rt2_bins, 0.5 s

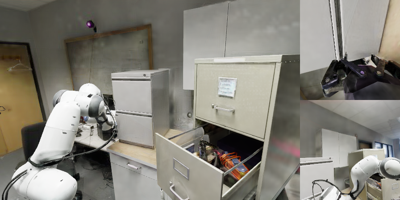R 713 398 274, 90 13 -43, -42 -6 -90, 88. Camera -150 -576 768, 80 55 -25, 56 -83 -4

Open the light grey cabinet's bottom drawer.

0 129 128 128 128 128 128 0
